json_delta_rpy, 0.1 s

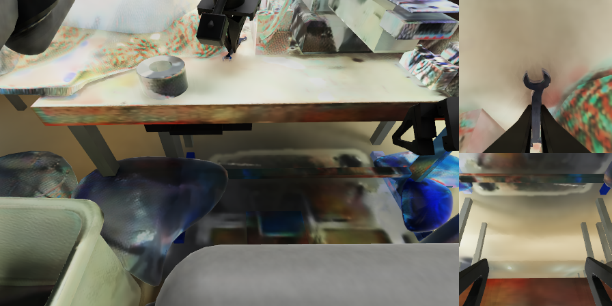R 318 -245 -38, 57 1 -82, -2 100 0, 89. L 548 60 13, 22 -6 -97, 31 95 1, 8. Base. Camera 60 64 214, 68 1 -74, 0 -100 -2

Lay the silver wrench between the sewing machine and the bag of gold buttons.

{"left": {"position": {"x": -0.2, "y": -0.5, "z": 0.0}, "grip": 0.00}}
